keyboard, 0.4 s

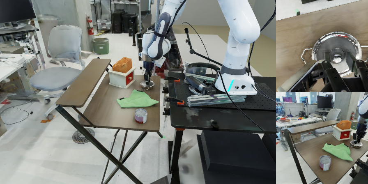R 72 628 1140, 1 100 0, -31 0 -95, 37. Camera 675, 0 53 85, 100 0 0

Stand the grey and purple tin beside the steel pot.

> a9 r39 s52 q1 z52
